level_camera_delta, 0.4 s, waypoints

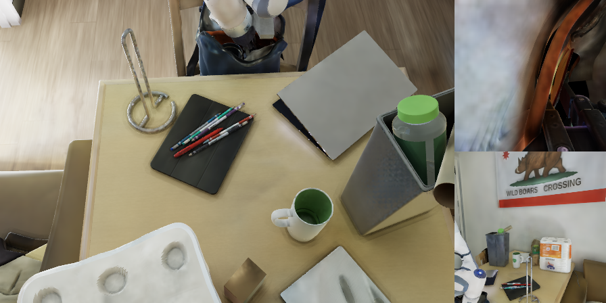R 91 1035 889, 37 92 15, 1 16 -99, 19. Camera 974, 0 89 46, 100 0 0

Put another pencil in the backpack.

R500499501500500500500
